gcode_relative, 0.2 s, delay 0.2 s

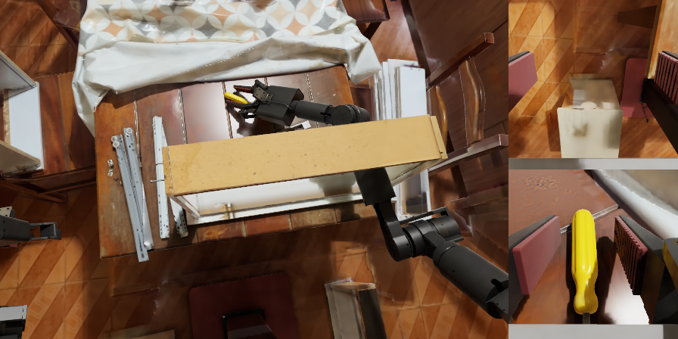R 725 -33 20, 51 63 -59, 82 -57 10, 43. L 372 471 127, 0 -1 -100, 4 -100 1, 86. Camera 259 60 994, 23 -12 -97, -15 -99 8

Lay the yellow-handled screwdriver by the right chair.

T1 G91 G1 X-0.2 Y-0.7 Z1.2 A0.0 B0.0 C0.0 S0.0
